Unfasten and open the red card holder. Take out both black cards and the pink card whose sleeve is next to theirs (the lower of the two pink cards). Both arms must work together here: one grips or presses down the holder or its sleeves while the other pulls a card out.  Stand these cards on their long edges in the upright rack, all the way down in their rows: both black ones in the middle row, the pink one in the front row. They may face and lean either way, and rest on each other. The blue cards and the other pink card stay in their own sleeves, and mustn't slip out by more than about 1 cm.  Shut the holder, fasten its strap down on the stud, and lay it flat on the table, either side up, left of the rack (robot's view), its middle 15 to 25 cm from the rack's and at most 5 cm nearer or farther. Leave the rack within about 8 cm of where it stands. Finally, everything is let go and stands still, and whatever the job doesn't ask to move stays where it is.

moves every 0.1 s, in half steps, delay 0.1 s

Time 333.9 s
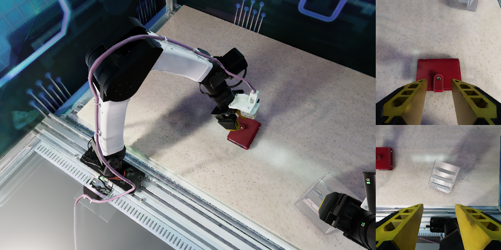C561 R579633269520592534585501447059 L542664342555577467447501415040

L501530502
L498538501495498505500
L498538501495498505500
L498536499495498505500
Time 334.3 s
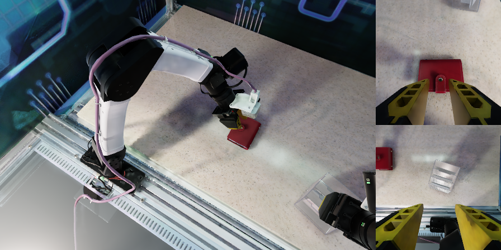C561 R579633269520592534585501447059 L542666342554577466447500415037

L498526501
L500520500
L500520500
L500520500
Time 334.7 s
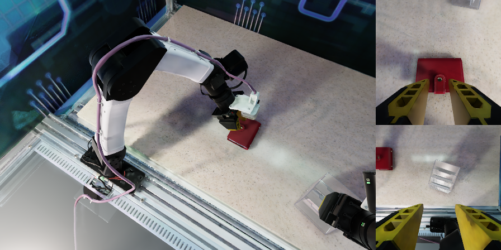C561 R579633269520592534585501447059 L542667342554577466447500415037

L498520501
L498516501
L498510499
L498504501
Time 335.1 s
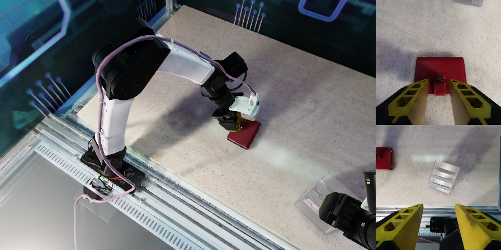C561 R579633269520592534585501447059 L542669342554577466448499415037

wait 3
L498502501
L498506501
L498504501
hold
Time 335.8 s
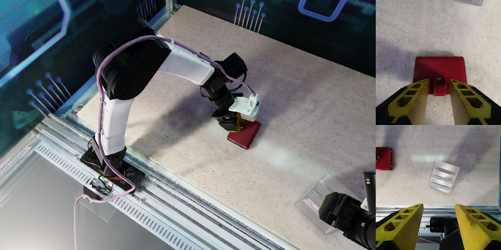C561 R579633269520592534585501447059 L542670342553577466448499415037

hold
hold
L501500502500500500494
L500500500500500500494
L502500499500500500488
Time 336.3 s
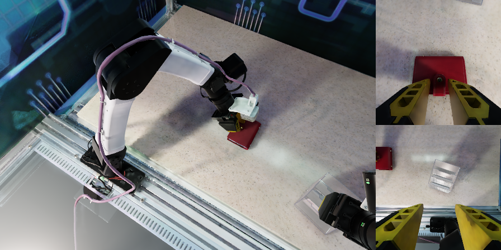C561 R579633269520592534585501447059 L542670342553577466448499415032

L502500499500500500488
L500500500500500500488
L501500502500500500488
L501500502500500500490
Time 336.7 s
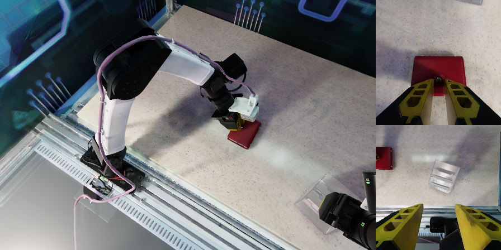C561 R579633269520592534585501447059 L542670342553577466448499415020

L500500500502500499491
L502500499502500499494
L500500500500500500504
hold
